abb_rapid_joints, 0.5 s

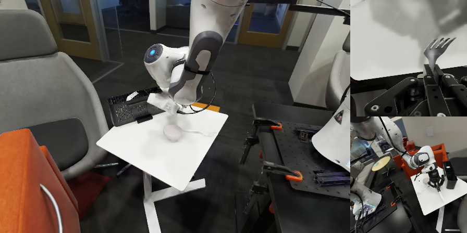R joints 24 54 -38 -117 -5 150 116, 491 -241 57, -25 -50 -83, 89 -45 1, 8. Camera 409 478 536, 13 -79 -60, -98 -19 3
MoveAbsJ [24.5,54.1,-38.3,-117.1,-4.5,150.2,115.9], vmax, fine, tool0;
g_MoveTo 8.1;

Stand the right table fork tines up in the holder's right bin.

MoveAbsJ [24.0,52.0,-37.8,-118.8,-5.5,151.1,115.5], vmax, fine, tool0;
g_MoveTo 0.1;
